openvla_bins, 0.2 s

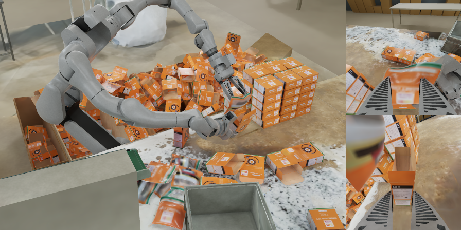R 291 71 2027, 44 6 90, 62 70 -36, 51. L 318 -82 1958, 50 86 -8, -74 38 -55, 75. Camera 1270, 0 -83 -56

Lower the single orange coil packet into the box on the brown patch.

128 130 129 128 128 128 100 128 130 130 127 128 126 127
